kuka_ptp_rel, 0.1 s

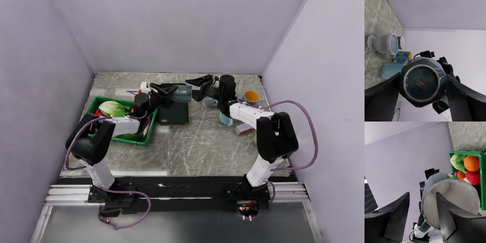R joints 18 102 63 28 -34 98, 436 -43 256, 61 77 -15, -27 3 -96, 50. L joints -26 104 50 52 12 -89, 425 24 220, 79 -61 -3, 3 -1 100, 78. Camera -124 9 863, 51 -3 -86, -2 -100 2

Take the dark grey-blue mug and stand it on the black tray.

R: PTP_REL {A1 0.08, A2 -0.02, A3 -0.12, A4 0.12, A5 0.09, A6 0.03}
R: GRIP(7.5)
L: PTP_REL {A1 -0.07, A2 -0.43, A3 0.08, A4 -0.43, A5 -0.25, A6 0.14}
L: GRIP(36.9)
